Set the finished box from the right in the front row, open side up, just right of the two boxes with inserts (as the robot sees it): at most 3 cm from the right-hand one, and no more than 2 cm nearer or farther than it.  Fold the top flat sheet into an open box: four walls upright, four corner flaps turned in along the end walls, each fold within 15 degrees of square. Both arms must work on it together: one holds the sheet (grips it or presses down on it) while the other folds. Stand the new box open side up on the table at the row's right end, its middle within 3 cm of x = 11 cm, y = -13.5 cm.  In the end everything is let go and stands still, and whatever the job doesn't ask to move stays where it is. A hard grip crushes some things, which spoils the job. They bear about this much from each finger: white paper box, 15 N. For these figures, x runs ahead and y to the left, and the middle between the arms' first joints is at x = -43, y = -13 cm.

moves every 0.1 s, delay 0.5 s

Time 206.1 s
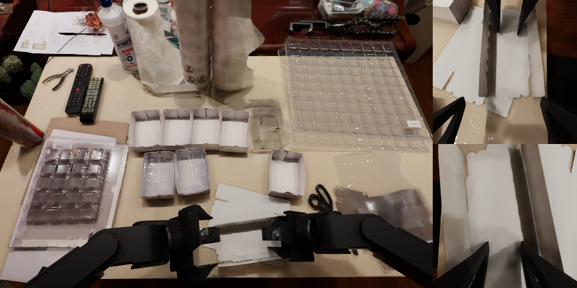C564 R535659263448585501500499600039e626595229 L501648260569572509513500401095e406592217

R504506498 L502513500499500500500
R504506497 L504512500
R504506497 L504513499
R504506497 L504511499
R504506497 L503508498
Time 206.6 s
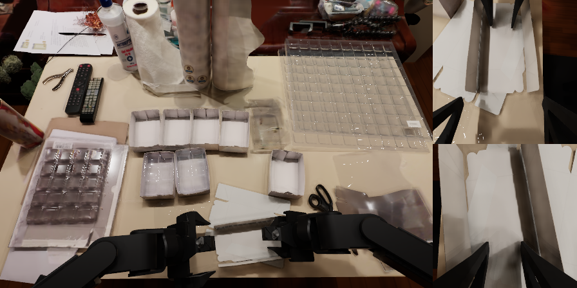C564 R535659263448585501500499600039e626595229 L499651257570571509512500401099e405593214

R504506497 L503506499
R504506498 L503505500
R504506498 L503505500
R504506497 L503505499
R504506497 L502504499
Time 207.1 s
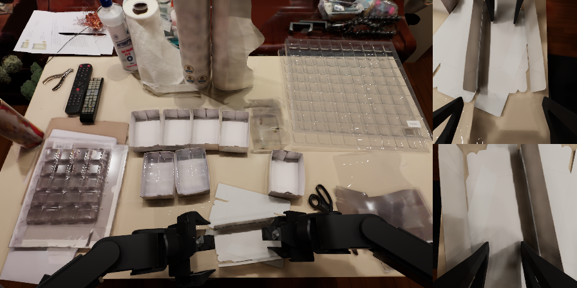C564 R535659263448585501500499600039e626595229 L500654258570571509513500401099e406594214

R504506497 L501503499
R504506497 L500503499
R504506497 L501501498
R504506497
R504506497
R504506497
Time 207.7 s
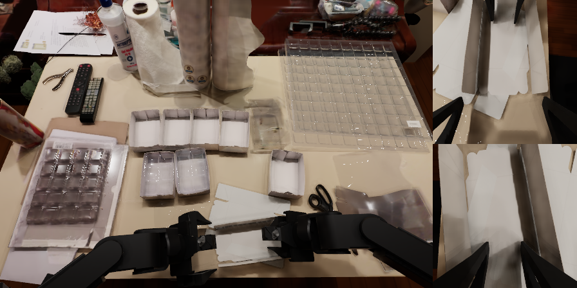C564 R535659263448585501500499600039e626595229 L500655258570571509513500401099e406595214

R504506497
R504506497 L503502500500500499500
R504506497 L506504500
R504506498 L511504501
R504506498 L514503502
R504506497 L511501503500499500487
R504506497 L507500502500499500487
R504506497 L502500502500499501476
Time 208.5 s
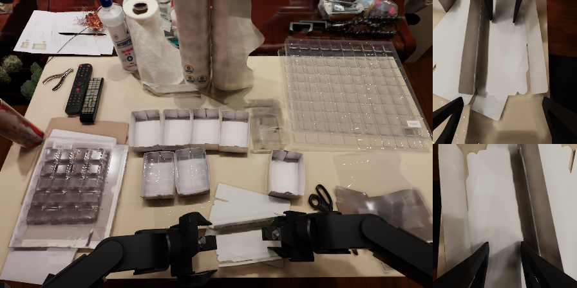C564 R535659263448585501500499600039e626595229 L501656258571570508512500401099e407596215

R504506497 L502500501500500500485
R504506497 L504499501500500499477
R504506497 L503499502500500500487
R504506497 L505499501500500500478
R504506497 L508499500500501499486
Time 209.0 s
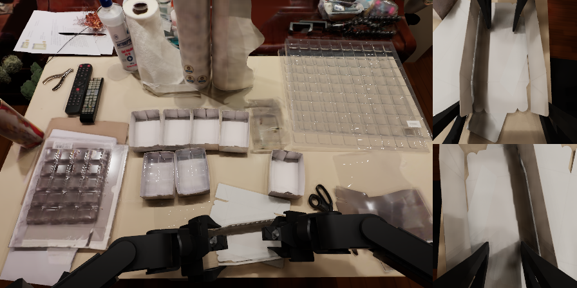C564 R535659263448585501500499600039e626595229 L506657258571570509513500401082e410598216

R504506498 L510498499500501499481
R504506498 L512499497499502499490
R504506498 L514499497499502499489
R504506498 L515499495499503499495
R504506498 L516498495499503499500
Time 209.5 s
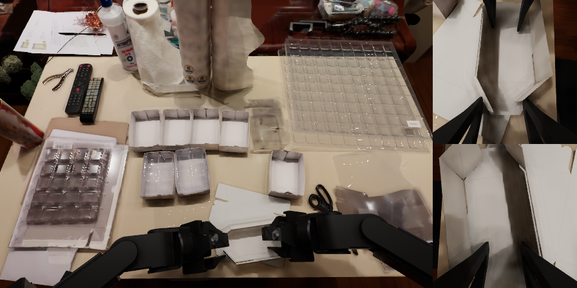C564 R535659263448585501500499600039e626595229 L506657260570571511515500401045e411599217

R504506498 L517498494499503498500
R504506498 L514498495500503498500
R504506497 L507498498
R504506497 L504495497
R504506497 L501494497
